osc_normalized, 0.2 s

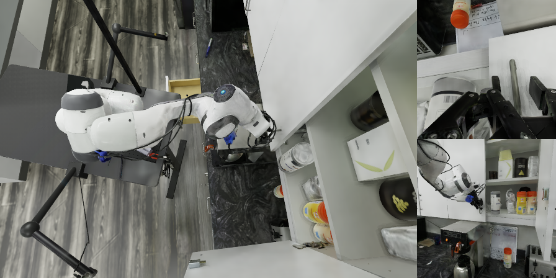R 677 -20 577, 60 1 -80, 0 100 1, 40. Camera 491 -353 1421, -6 30 -95, 98 19 0

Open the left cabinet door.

[-0.003, 0.001, -0.003, 0.000, 0.000, 0.000, 0.10]
